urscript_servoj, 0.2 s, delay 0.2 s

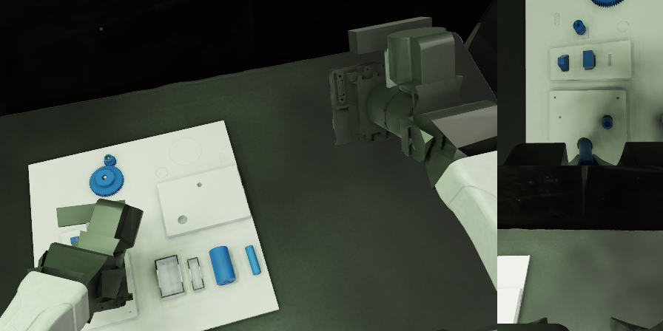R joints -1 73 72 -41 -1 0, 340 -254 227, 75 0 -66, -1 -100 -1, 74. L joints -28 81 48 -44 -23 -23, 228 186 53, 37 24 -90, 1 -97 -26, 13. Camera -2 -2 819, 46 -11 -88, -25 -97 -1
servoj([-0.0161, 1.2681, 1.2507, -0.7107, -0.0143, 0.0026]) # right
rq_move(0) # right
servoj([-0.4878, 1.4102, 0.8423, -0.7734, -0.3970, -0.3985]) # left
rq_move(211) # left

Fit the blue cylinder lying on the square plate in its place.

servoj([-0.3948, 1.3376, 0.7835, -0.7162, -0.2064, -0.3324]) # left
rq_move(255) # left
